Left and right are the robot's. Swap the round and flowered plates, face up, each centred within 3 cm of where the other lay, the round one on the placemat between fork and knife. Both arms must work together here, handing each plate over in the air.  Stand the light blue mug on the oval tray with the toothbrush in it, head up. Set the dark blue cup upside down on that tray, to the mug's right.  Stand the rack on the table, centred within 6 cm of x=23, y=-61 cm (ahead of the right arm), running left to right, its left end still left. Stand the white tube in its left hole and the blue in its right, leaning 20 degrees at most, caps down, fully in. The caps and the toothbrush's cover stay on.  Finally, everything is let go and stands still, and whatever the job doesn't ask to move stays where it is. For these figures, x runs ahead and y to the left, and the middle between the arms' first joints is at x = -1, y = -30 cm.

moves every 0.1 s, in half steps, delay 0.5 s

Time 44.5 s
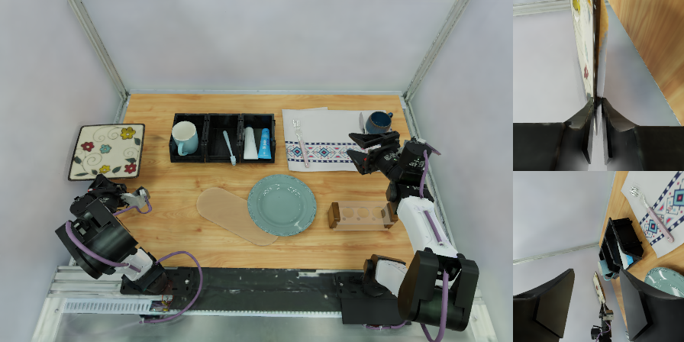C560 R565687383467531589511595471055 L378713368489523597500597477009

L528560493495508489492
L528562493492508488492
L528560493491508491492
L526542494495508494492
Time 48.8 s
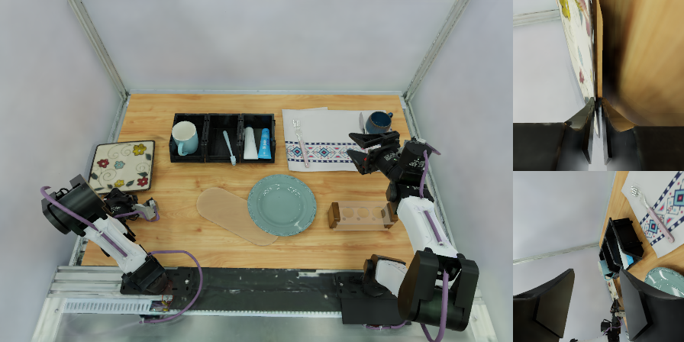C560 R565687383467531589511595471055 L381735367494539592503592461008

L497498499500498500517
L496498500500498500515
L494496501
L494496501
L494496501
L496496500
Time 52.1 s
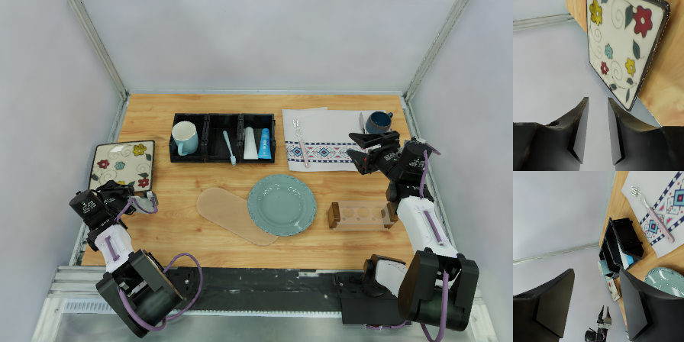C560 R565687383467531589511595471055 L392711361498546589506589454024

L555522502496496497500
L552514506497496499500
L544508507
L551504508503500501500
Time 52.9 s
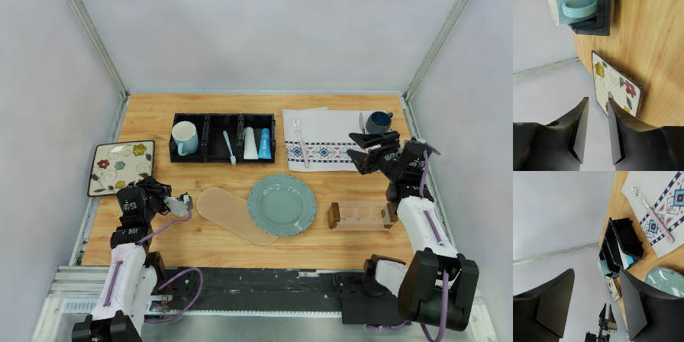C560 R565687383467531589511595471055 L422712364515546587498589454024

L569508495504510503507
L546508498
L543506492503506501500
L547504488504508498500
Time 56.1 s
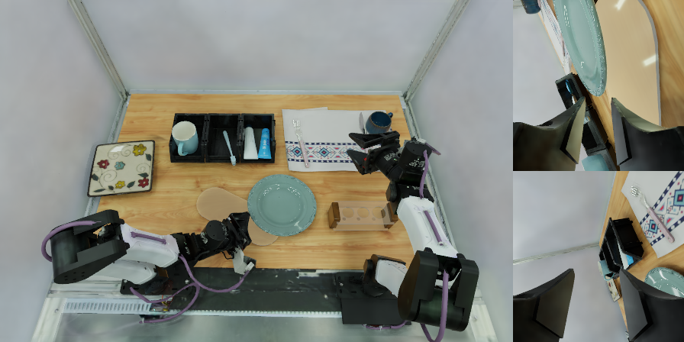C560 R565687383467531589511595471055 L490729339572551547458586471032

L506492499504502494500
L504494500
hold
hold
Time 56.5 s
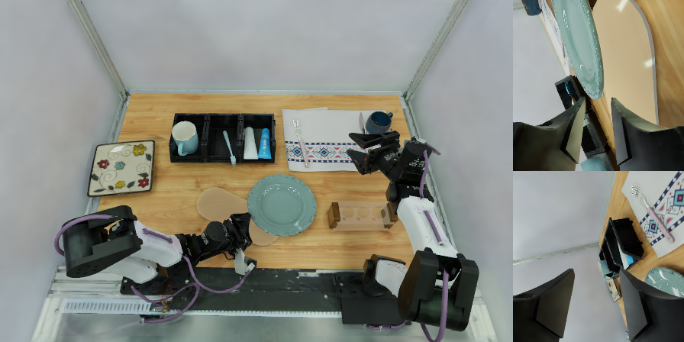C560 R565687383467531589511595471055 L490731339572551547458586472032

L501504497
hold
hold
hold
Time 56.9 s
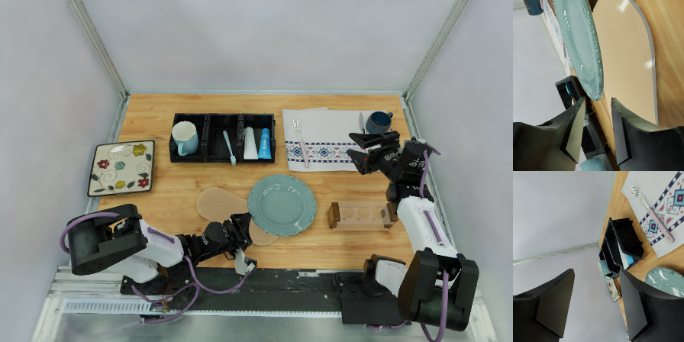C560 R565687383467531589511595471055 L491730339574548547460588473032

hold
L505508502497500504500
L514516506496500506500
L525518514497498508500
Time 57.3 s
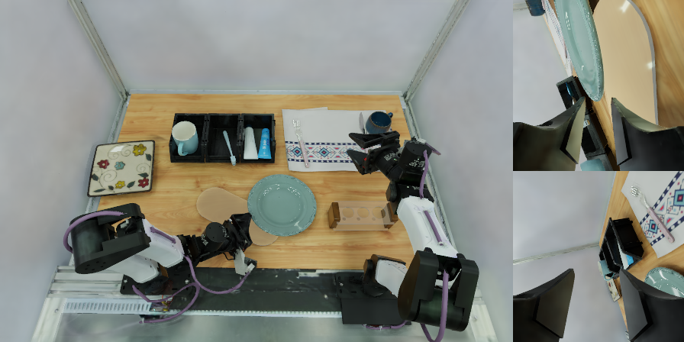C560 R565687383467531589511595471055 L491730339574548547460588473032

L537510522498498505500
L545494529
L546488531501496497500
L532488524
L520490519
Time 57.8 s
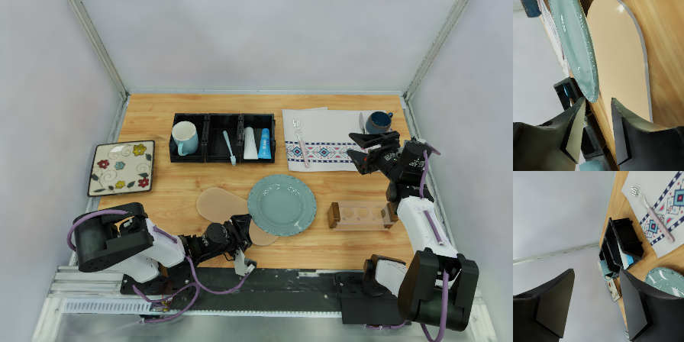C560 R565687383467531589511595471055 L491734339572552546456585472032

L506494513
L504496512
L504496509
L504496509
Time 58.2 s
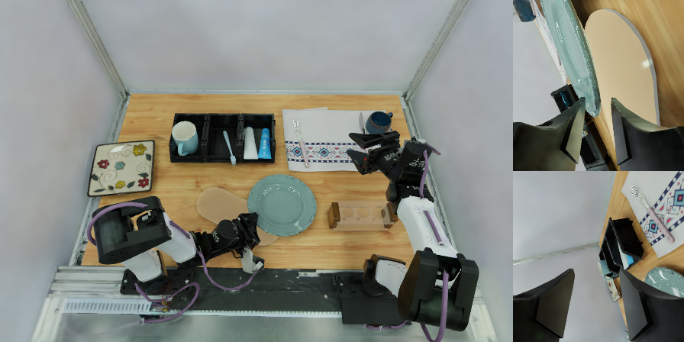C560 R565687383467531589511595471055 L497734341572552546456585472032

L504496509500496500468
L501498506500498500468
L498500505500498500478
L498498505499498498493
L497500504500498500493
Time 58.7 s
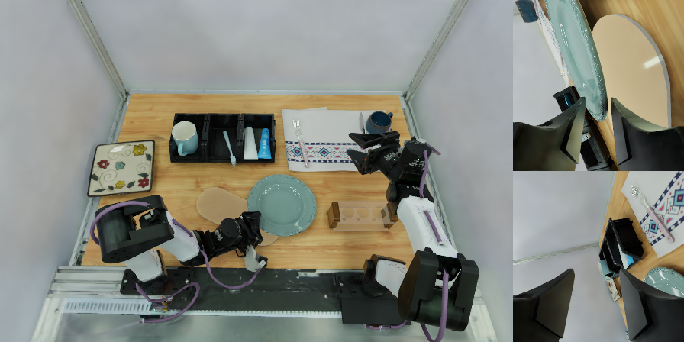C560 R565687383467531589511595471055 L498733342572552546456586472032

L499500503500498500493
hold
hold
L498488501504498494493
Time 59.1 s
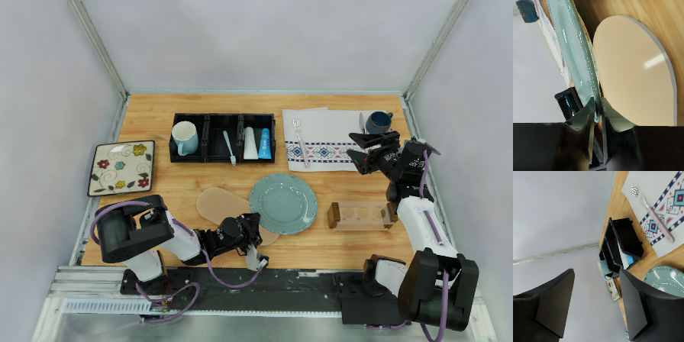C560 R565687383467531589511595471055 L499733342572552546456585472008

L497474499508498489493
L496456500512498483493
L496440500514496478493
L494418501514496478493
L496402500514496480494
L502378504515496477495
L510358506518498473494
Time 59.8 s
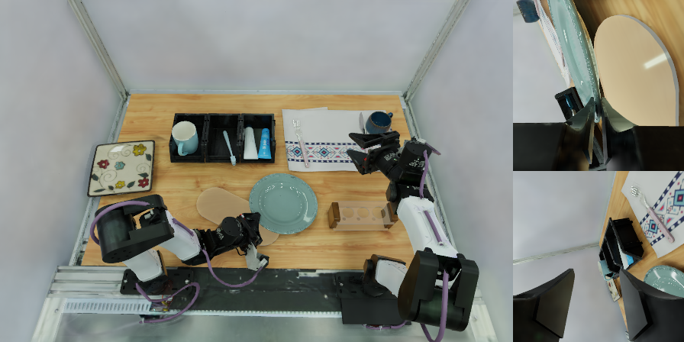C560 R565687383467531589511595471055 L499732342573551546458586472007

L518368509518498473494
L527358514521498470494
L530346516522498467494
L529344514522500467494
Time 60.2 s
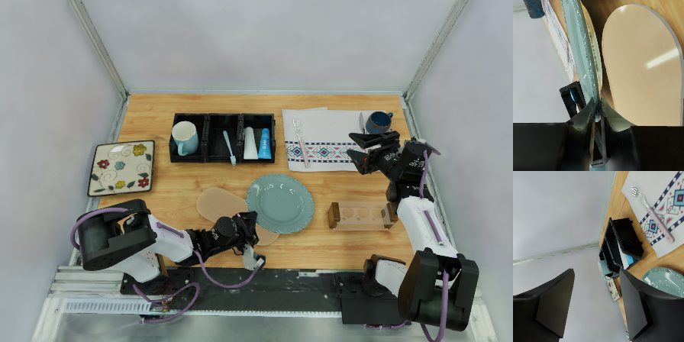C560 R565687383467531589511595471055 L495727341573550547459587472007

L529354514522500467494
L524354535523498464494
L516358555522498467494
L512360561523498469494
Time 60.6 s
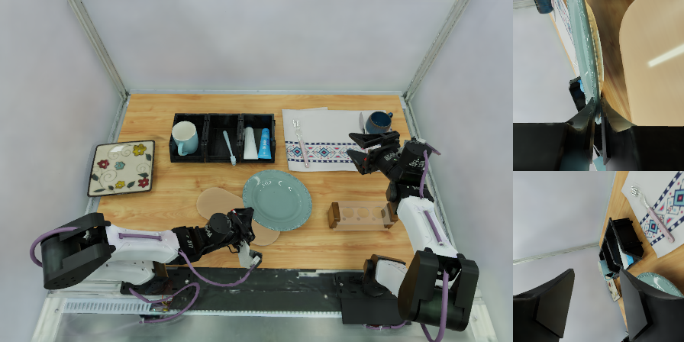C560 R565687383467531589511595471055 L494719341573549548459587472007

L518364549524500468494
L524366553528506466494
L524372566528508466494
L522374576528510466494
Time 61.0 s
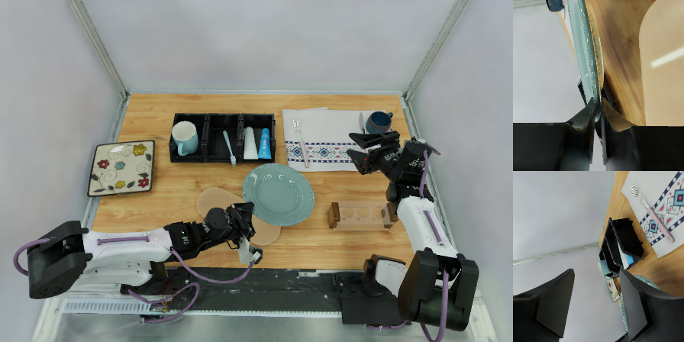C560 R565687383467531589511595471055 L494711343573548548461588472007

R484500495500496500500 L517372594531504469494
R468500489500492500500 L520370595532508471494
R472500489500494500500 L535374565534514470494
R469504486498494501500 L536372560537516471494
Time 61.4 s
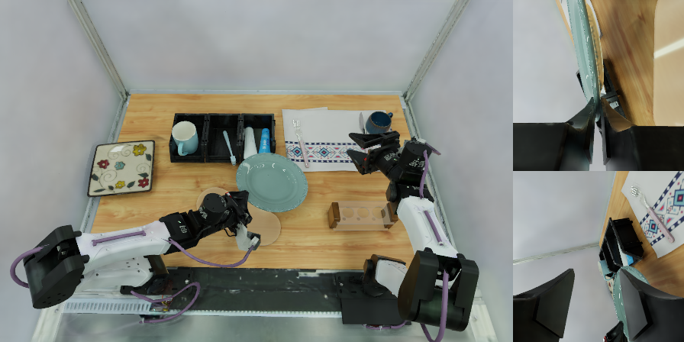C560 R565687383467531589511595471055 L490708350571549551463587469007

R457508481496492502500 L532370565538514472494
R463510483496492500500 L538372555538516472494
R444510476496488500500 L530368574540512472494
R465510484496494500500 L530370557540512473494
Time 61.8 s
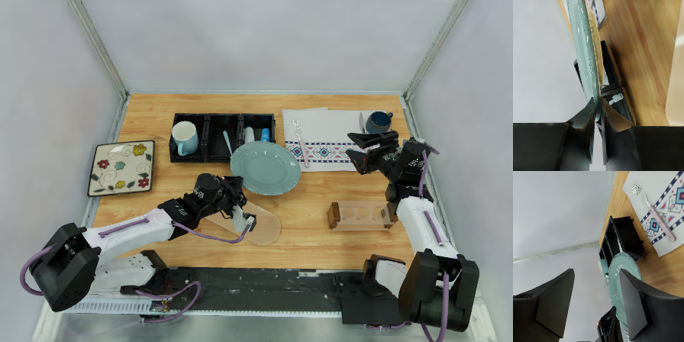C560 R562686382465530589512595473055 L485706364568550554465587464007

R454514480494492501500 L529372564540512473494
R445514474494490501500 L528370562541512475494
R429514468492486502500 L530368565541514475494
R445514474494490501500 L531370554543514474494
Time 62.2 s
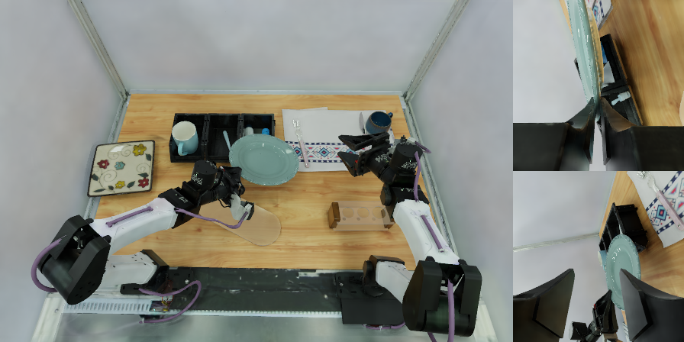C560 R557685380460529587513596475055 L484705370568549554466587463007

R448514476494492501500 L532372551542514477494
R452516479493492499500 L536378536542514477494
R446516477493490499500 L540378532542514477494
R448512476493490499500 L537378526543514479494
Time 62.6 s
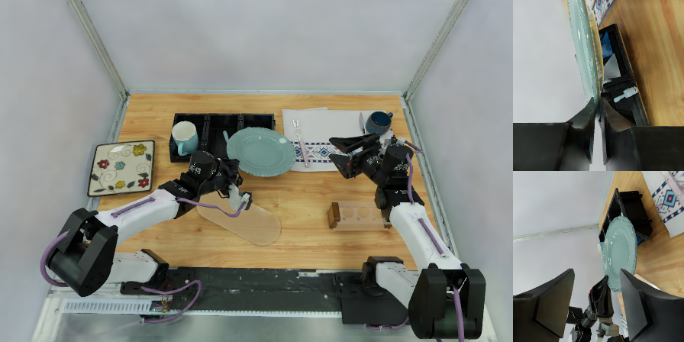C560 R547685376453528584515596476055 L483704376568549554468587462007

R461510484496494500500 L538376523543514479494
R470510488 L537376524543514479494
R481510494 L537376524542514477494
R485510496496500500500 L534382523540512478494
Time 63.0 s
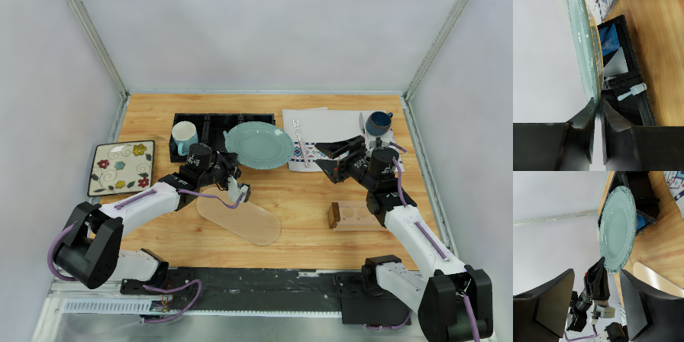C560 R537685372447529579517596477055 L482704380568549554468587462007

R487510497 L528398520537508480494
R485508496497498499500 L517418516531504482494
R482508495 L511434513526502485494
R482508495497498499500 L505446511521500488494
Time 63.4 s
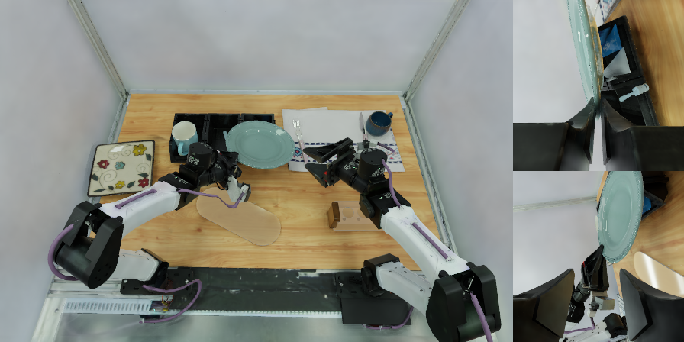C560 R531686369443529577518596477055 L483701380570547554468588465007

R482508495 L504458509516500492494
R488508499 L502474508511498495494
R493508504 L500486504507498496494
R498508505 L500496504
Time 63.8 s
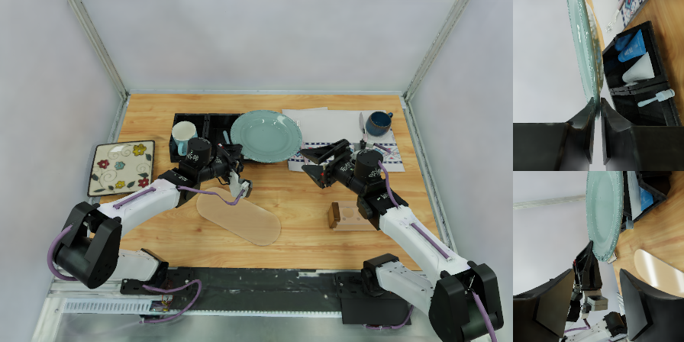C560 R529686368442530576518596477055 L486694382574538555472592474007

R498508505 L497502504
R497508504 L496506502
R497508504 L496510500
R497506504 L497512499
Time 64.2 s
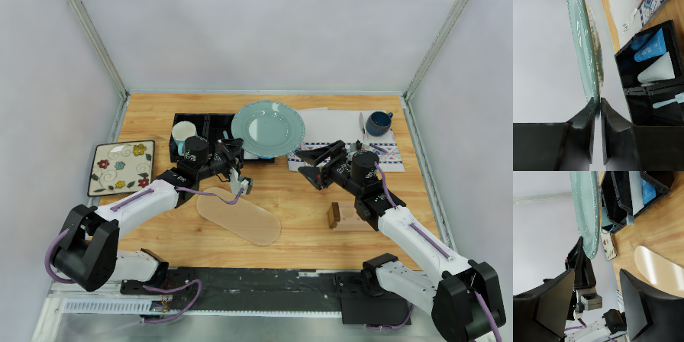C560 R527686367441530575519595477055 L487689383576532556475595480007

R499506503 L497512499
L496512500
L496512500
L496512500
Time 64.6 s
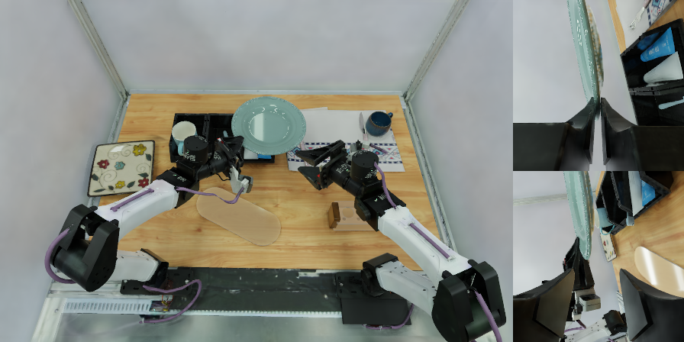C560 R527686367442530575519595476055 L487687383577530557476596482007

L497512499
L499512498
L499512498
L499512498
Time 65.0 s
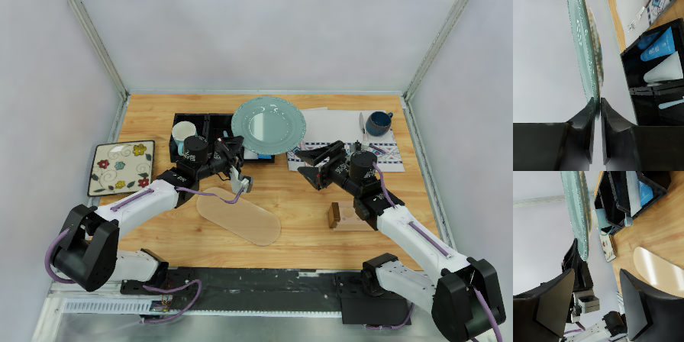C560 R527687368442531576519595476055 L487687383576530557476595482007

R492504515502498499500 L499510498
R485506532504498500500 L499510498
R475506548505498502500 L499506498
R469492551510498502500 L499506498
R476472541513498505500 L500504500
R475454539516500505500 L502504499
